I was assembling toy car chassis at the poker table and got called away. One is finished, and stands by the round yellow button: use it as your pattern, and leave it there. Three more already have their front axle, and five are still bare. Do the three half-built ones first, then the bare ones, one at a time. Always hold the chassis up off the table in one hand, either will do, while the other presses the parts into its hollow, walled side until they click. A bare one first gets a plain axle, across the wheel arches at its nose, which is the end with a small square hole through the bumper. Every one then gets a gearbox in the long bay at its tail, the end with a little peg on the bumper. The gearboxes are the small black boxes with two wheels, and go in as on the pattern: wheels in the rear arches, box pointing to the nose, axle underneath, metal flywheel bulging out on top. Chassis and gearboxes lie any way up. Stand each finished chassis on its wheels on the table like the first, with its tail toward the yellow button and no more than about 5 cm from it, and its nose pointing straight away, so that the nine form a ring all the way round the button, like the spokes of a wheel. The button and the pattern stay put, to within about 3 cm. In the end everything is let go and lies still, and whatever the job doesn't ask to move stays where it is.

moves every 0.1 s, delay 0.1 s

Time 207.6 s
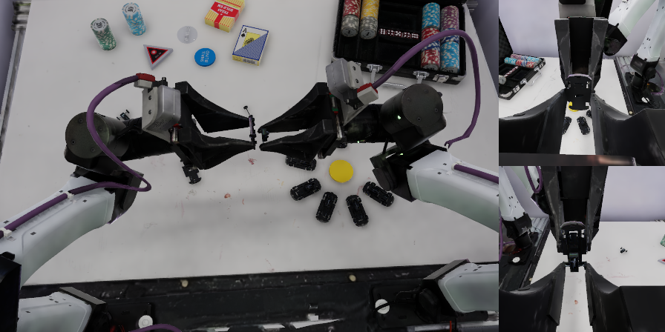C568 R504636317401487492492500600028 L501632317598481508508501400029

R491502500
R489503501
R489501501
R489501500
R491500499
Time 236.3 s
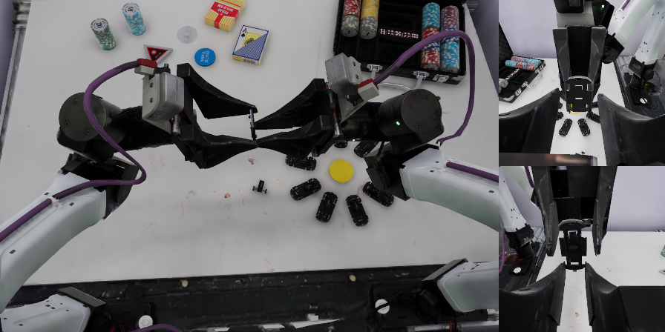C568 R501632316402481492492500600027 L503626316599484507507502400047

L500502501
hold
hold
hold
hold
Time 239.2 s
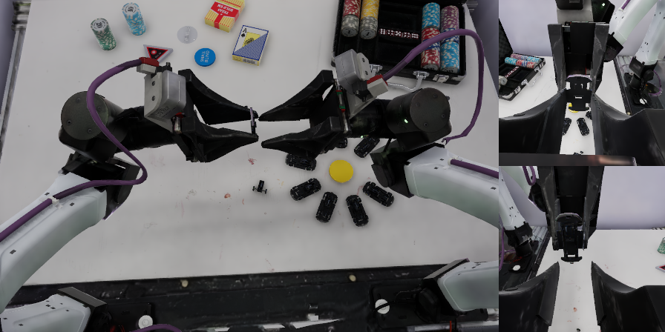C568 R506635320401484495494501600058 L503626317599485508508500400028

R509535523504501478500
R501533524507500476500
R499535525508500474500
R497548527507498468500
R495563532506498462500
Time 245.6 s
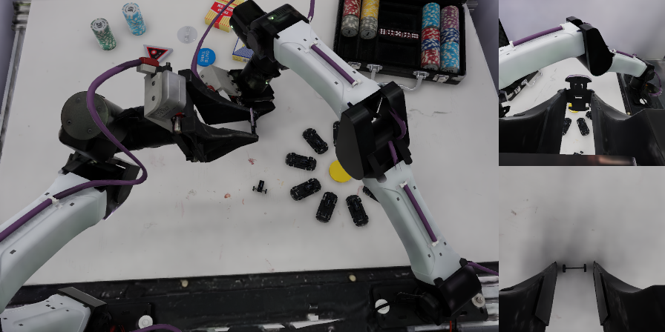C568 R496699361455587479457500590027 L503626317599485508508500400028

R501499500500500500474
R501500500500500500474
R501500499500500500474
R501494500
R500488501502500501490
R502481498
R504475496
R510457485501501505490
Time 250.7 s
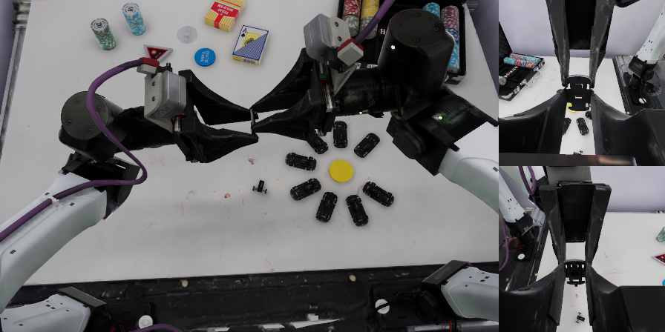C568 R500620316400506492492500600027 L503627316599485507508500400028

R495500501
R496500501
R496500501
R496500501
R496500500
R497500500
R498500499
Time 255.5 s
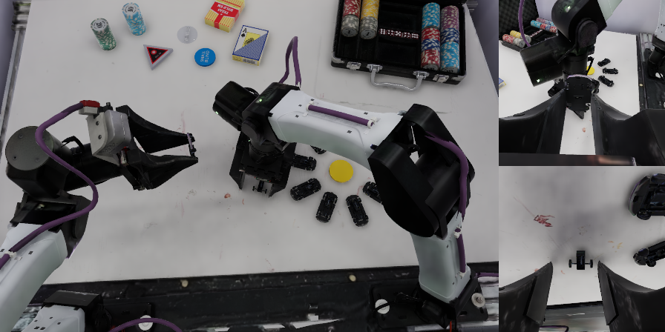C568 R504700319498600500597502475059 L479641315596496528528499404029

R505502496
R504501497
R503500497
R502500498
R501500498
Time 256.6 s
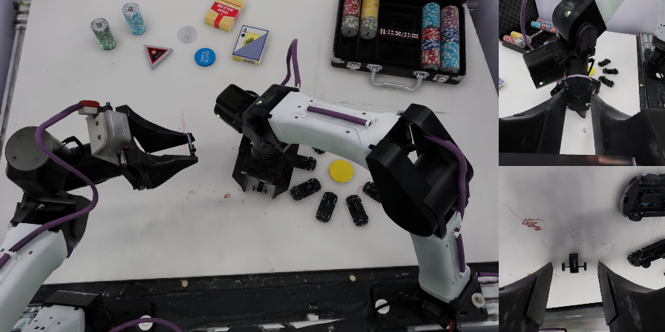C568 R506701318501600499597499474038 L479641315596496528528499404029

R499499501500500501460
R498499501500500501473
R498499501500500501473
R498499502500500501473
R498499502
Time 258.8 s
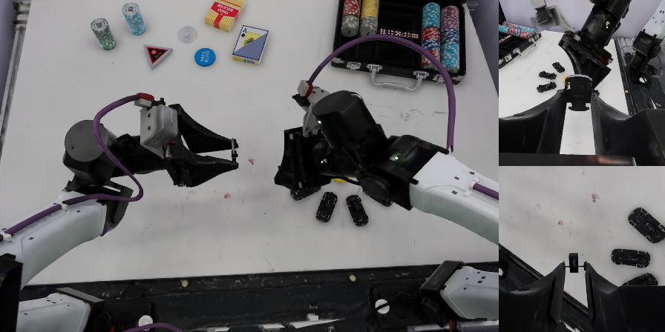C568 R514670317433564537572546551028 L498646316599490509509493401029

R482428505558450542490 L513476503508501492490
R484426499560450542490 L508480502506500494490
R484431493556454538490 L505484502505499496490
R487440488551458534490 L504488502503499497490
R489450485544466527490 L504490502503499497490
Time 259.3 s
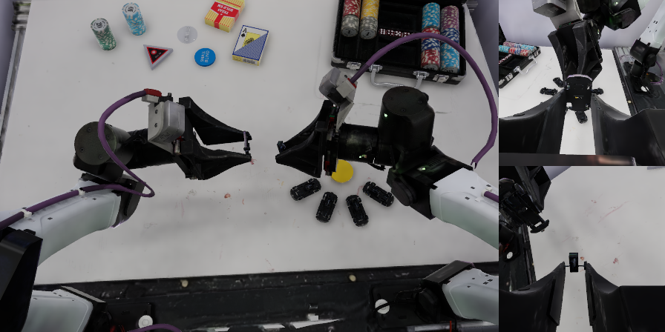C568 R511655321402511517520532593028 L500642316599484507507498400029

R491457484538472522490 L504490502502499497490
R491465484530480517490 L504492502502499498490
R491472485522486512490 L502495502
R489478489516492508490 L501498502
R487483492512495506490
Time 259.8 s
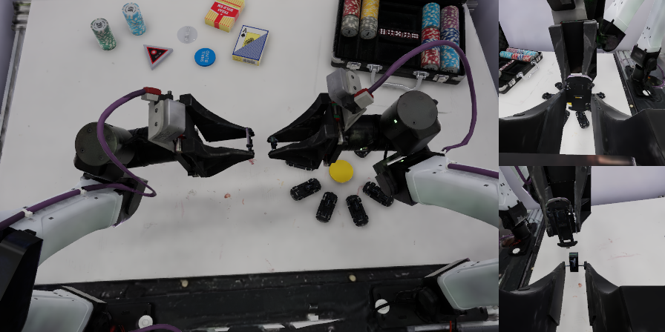C568 R507647318400491496495508600028 L501640316598482507507500400029

R486487494509497504490
R487489498507498503490
R490488502507500503490
R493488505507501503490
R495491505506501503490
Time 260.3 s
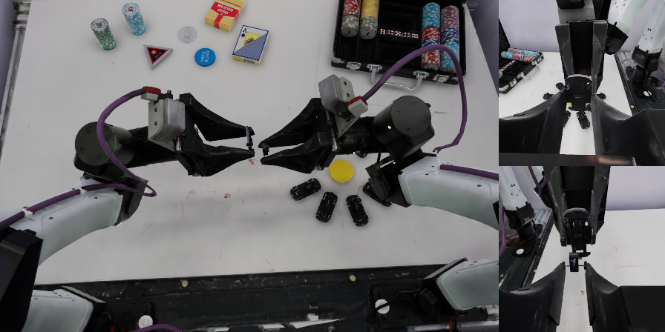C568 R504646315401490491490505599028 L501640316598482508508500400029

R496492505505501503490
R496491505505501503490
R496490504506501503490
R497489503506501503490
R498491502505501502490
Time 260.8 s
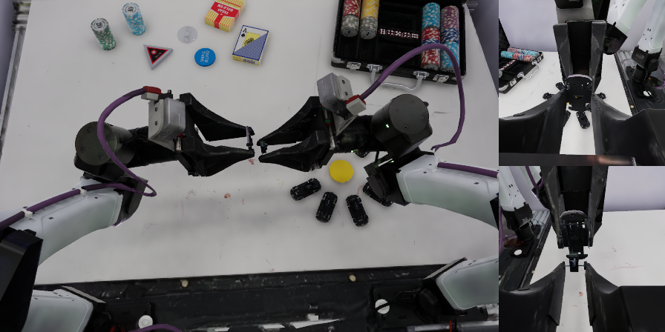C568 R503645316401489491491503600028 L501640317598482508508500400029

R499495501503501501490
R500497500
hold
hold
hold
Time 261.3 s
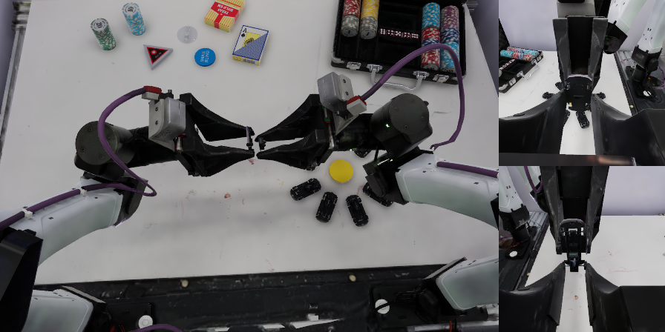C568 R503644317401488492492501600028 L501640317598482508508500400029

hold
hold
hold
hold
hold
R500502500
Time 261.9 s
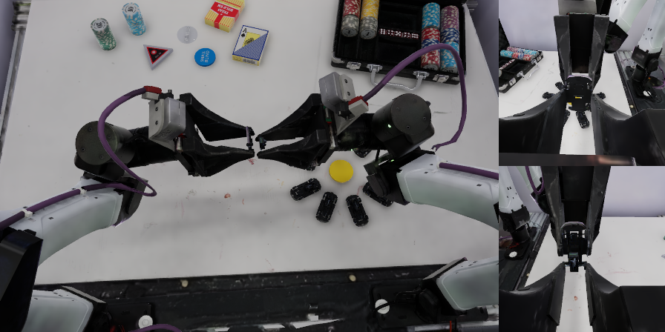C568 R503644317401488492492500600028 L501640317598482508508500400029

R500502500
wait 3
R498502500
R496502500
R494502500
R492502501
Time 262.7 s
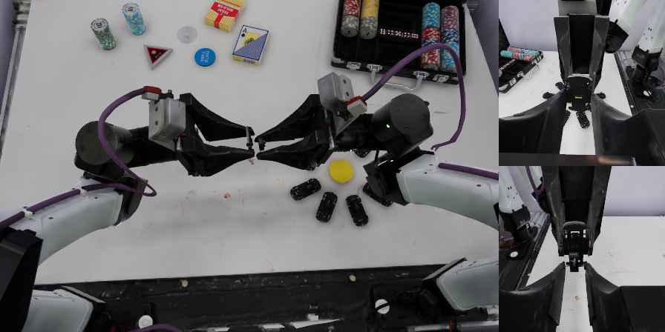C568 R502644316401488491491500600028 L501640317598482508508500400029

R490503502
R489503502
R487502501
R487501500
R489501500
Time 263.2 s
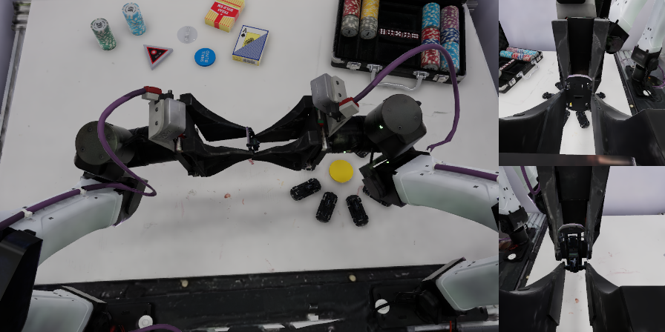C568 R500645316401489493493501600028 L501640316598482507508500400029

R491500500
R493500500
R495500500
R495500500
R495500500
R495500500
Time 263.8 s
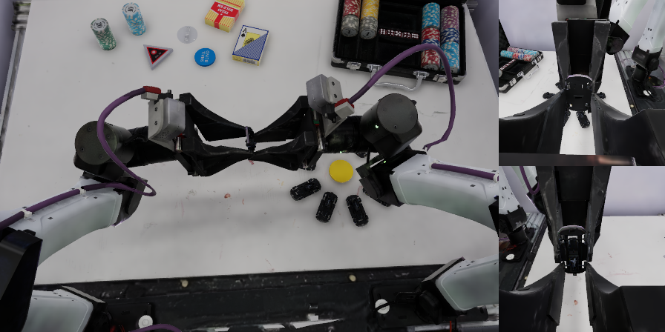C568 R499645317401489493493500600028 L501640317598482508508500400029

R495500499
R495500499
R496500499 L501500499500500500514
R496500499 L501500499500500500510
R496500499 L501500499500500500510
R497501501
R499500503
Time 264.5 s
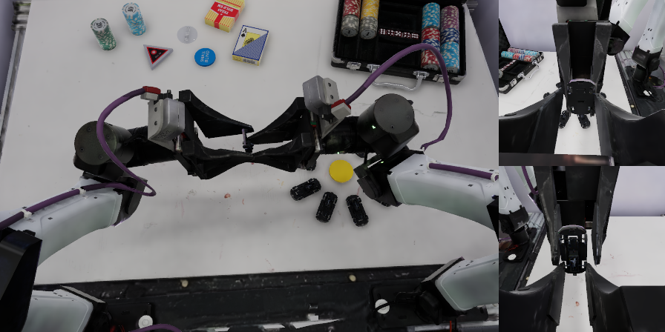C568 R498645316401489492491501600028 L501640316598482507508501400039

R500499502
R501498502
R501498501 L499501500
R508498502499501501490 L491502500
R516498502498502501490 L483503499
R531505505489512500490 L470505498498498504500
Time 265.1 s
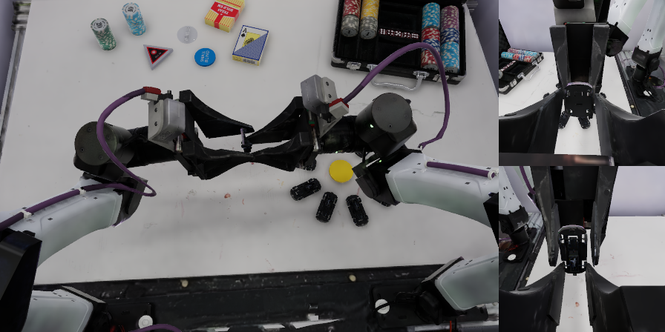C568 R498644316401488492492501600028 L501639317598482507508501400039

R545514506479522499490 L459507496497497508500
R554524504467533499490 L464506493496497510500
R554528507459541499490 L476508492496499511500
R551536512453546499490 L489517493493500510500
R551545517448549498490 L494522497492500509500
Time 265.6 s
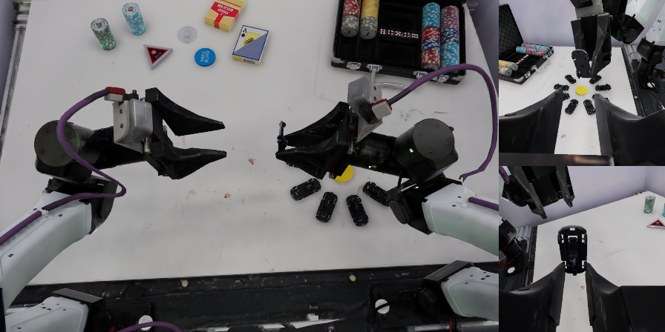C568 R515645318405489530526528592028 L490637315599489513513504401039

R552557519444551497490 L496518501493500506500
R554567518441552496490 L496512501496500504500
R555576515439552495490 L497506501
R555578511438552495490 L497502501
R556570509441552495490 L497499501
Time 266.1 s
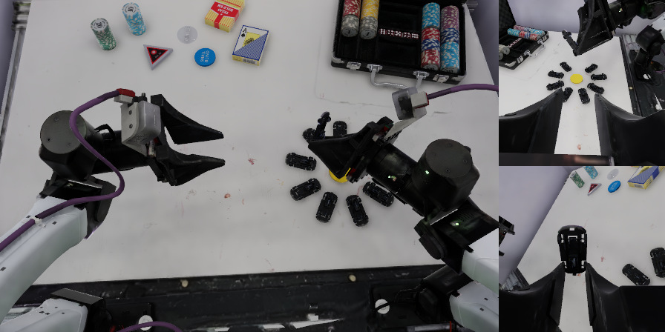C568 R531658326439524575566567533028 L490642315599495514514498401039

R556560506445553496490 L498498501
R556559502446553496490 L499497500
R556560497446553496490 L500497500
R557558494447552496490 L500498500
R558554491448553496490
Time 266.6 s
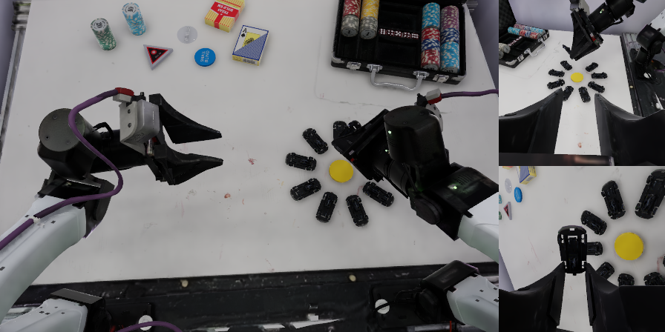C568 R547674332487573568563559449028 L489641315599495514514498401039

R555550487452550496490
R549547483454547497490
R541544479460539497490
R535539477465533497490
R523530475475522498490
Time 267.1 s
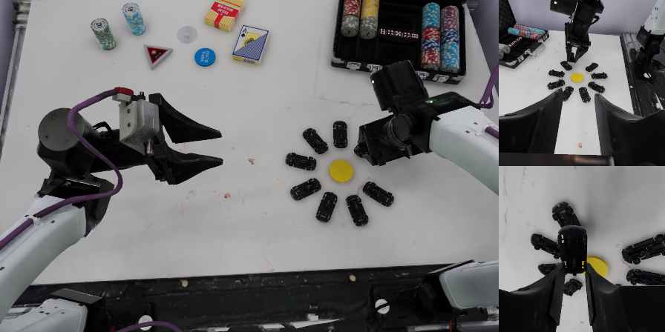C568 R563691336516596524523520405028 L489641315599495514514498401039

R514523475482514499490
R508513477488508500490
R506507479491504500490
R506506480491503500490
R505506479491502500490
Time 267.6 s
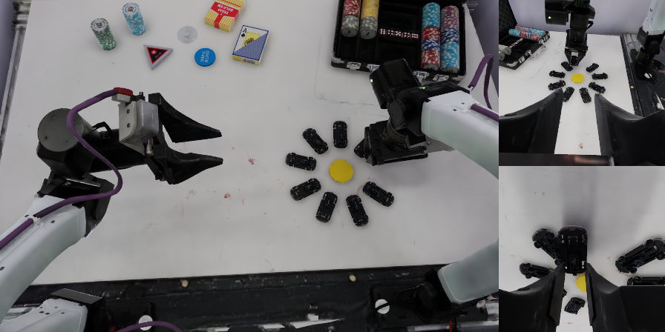C568 R565695335519597516513513402028 L489641315599495514514499401039

R505506479491502500490
R505506479491502500490
R505506481491501500490
R504505484493501500490
R502505488495500500490
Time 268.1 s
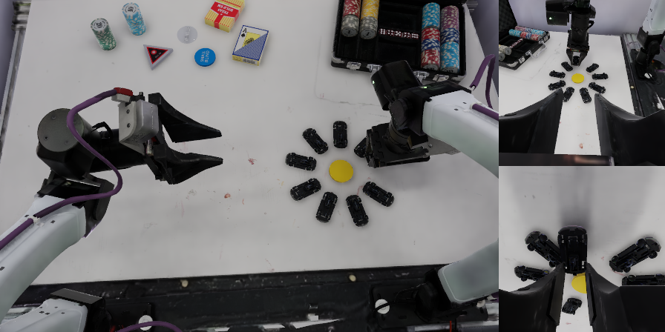C568 R566695332519598510511508401028 L489641315599495514514499401039

R501504491497500500490
R501508493496500499490
R501511494496500499490
R501512496496500499490
R501511497496500499490
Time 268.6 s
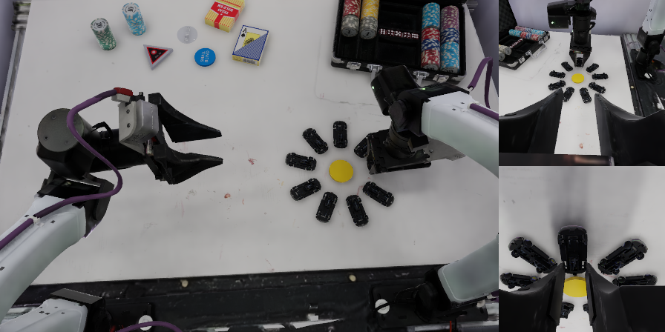C568 R567698329520598504511502401028 L489641315599495514514499401039

R500506499
R500503501
R500500502
R500499503
R500499503
R500499503
R500499503
R500499503
R500499503
R500499503
R500499503
R500499503
R500499502
R500499502
R500499502
R500499502
R499499502
R499499502
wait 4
R500499501501500500514
R500499501501500500510
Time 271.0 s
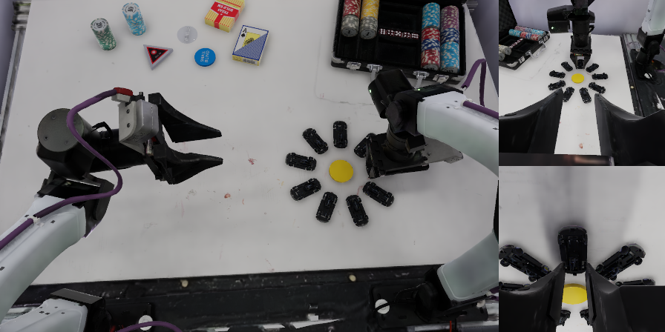C568 R567700328520598502511500401028 L489641315599495514514499401039

R500499501501500500510
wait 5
R500490504504500500500
R499481507508500501500
R499474507508499501500
R499471505506498500500
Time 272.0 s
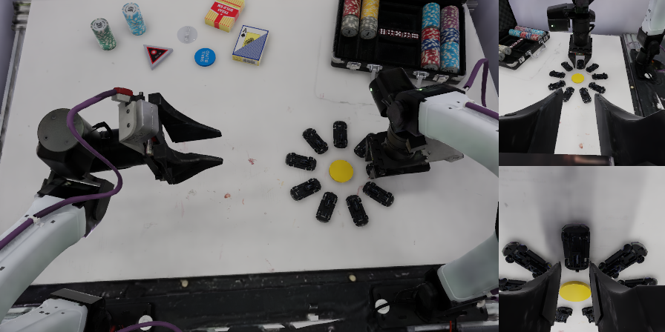C568 R566697330519598507511505401038 L489641315599495514514499401039

R496468500507485497500
R493466494508473492500
R489466489513457488532
R487467487516448485532
R489476485516443482523
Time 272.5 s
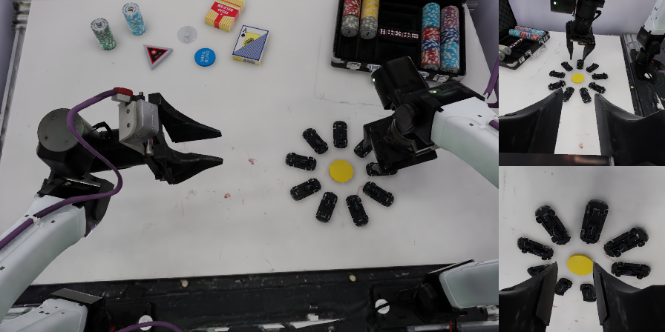C568 R561681329517593532546522414069 L489641315599495514514499401039

R490483487517441480500
R488486491518439479500
R486486494520438480500
R484485497521438480500
R482484498522437481500
